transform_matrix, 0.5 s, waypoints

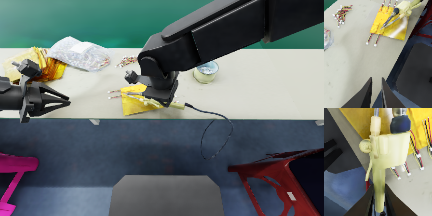R 455 13 54, -6 -16 -99, 95 -33 -1, 17. L 438 303 83, 37 -61 -70, -86 -51 -2, 15. Base. Camera 217 26 426, 50 0 -86, 1 -100 0
right matrix: 0.321 0.945 -0.062 0.455 0.931 -0.327 -0.161 0.013 -0.172 -0.006 -0.985 0.054; gripper: 0.017
left matrix: 0.349 -0.860 0.373 0.438 -0.609 -0.511 -0.607 0.303 0.712 -0.016 -0.702 0.083; gripper: 0.015
base: 0.000 0.000 0.000

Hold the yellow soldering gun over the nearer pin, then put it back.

right matrix: 0.323 0.945 -0.062 0.460 0.935 -0.328 -0.135 -0.019 -0.147 -0.014 -0.989 0.068; gripper: 0.000
left matrix: 0.348 -0.860 0.374 0.438 -0.609 -0.511 -0.607 0.303 0.713 -0.017 -0.701 0.083; gripper: 0.014
base: 0.000 0.000 0.001
